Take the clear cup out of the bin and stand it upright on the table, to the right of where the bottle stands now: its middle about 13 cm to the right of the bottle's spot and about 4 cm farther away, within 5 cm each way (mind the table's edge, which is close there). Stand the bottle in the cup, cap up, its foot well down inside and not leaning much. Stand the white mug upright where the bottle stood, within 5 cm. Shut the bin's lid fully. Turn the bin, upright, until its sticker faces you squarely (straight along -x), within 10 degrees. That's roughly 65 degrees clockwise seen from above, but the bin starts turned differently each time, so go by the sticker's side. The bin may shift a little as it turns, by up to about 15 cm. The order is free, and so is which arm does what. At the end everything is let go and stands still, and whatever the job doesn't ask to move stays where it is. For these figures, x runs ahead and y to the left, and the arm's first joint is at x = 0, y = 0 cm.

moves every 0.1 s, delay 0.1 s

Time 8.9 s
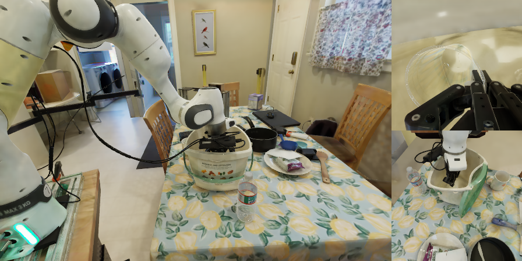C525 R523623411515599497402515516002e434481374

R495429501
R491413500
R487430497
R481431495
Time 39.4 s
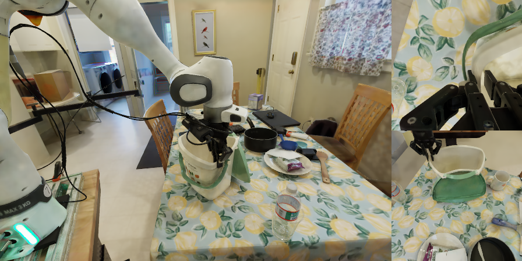C525 R511596381500600501460499592014e418462361

R464499500499509500490
R470498500499507500490
R474498500499505500490
R476498500499505500490
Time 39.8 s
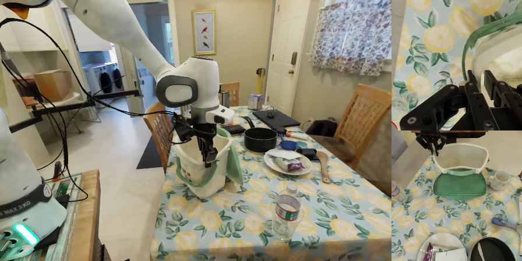C525 R503596382499600501470499595014e413459360

R477498500499504500490
R479498500499504500490
R480498500498503500490
R480498500498503499490
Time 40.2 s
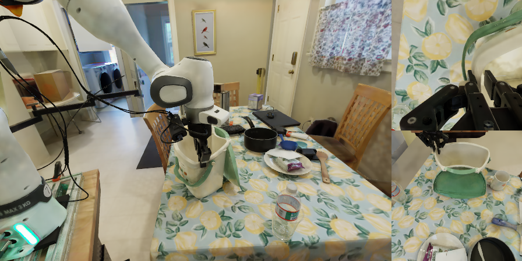C525 R500596382499600501474499597014e411457359

R481498501499503499490
R484498500
R488498500
R490498499
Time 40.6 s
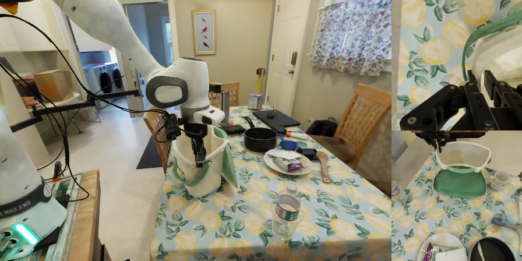C525 R497596382500600501477499597014e410457358

R492498499
R492498499
R492498499
R493498499
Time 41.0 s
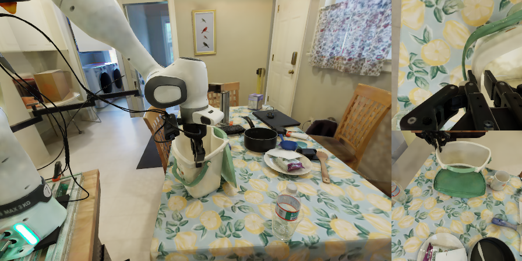C525 R496596382500600501478499597014e409456358

R495499500
R498499500
hold
R502499499
